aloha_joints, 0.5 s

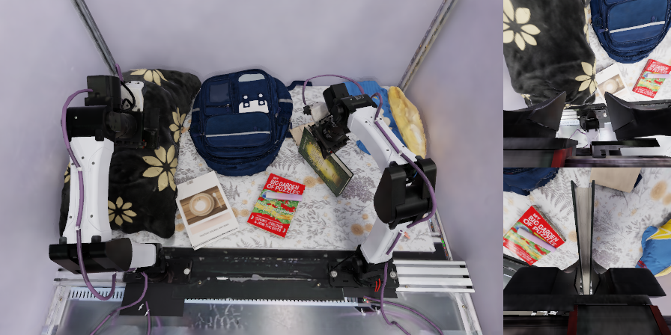R joints 15 101 90 -64 -6 -18, 343 -209 141, 23 16 -96, 56 -83 -1, 17. L joints 4 76 97 -76 5 6, 273 314 298, 58 -3 -81, -7 -100 -1, 82. Camera -186 4 946, 51 2 -86, 2 -100 -2
[0.066, 1.331, 1.700, -1.335, 0.094, 0.108, 0.95, 0.255, 1.767, 1.570, -1.114, -0.101, -0.320, 0.20]

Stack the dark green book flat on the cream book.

[0.066, 1.331, 1.700, -1.336, 0.094, 0.108, 0.94, 0.438, 1.870, 2.059, -1.530, -0.206, -0.075, 0.00]
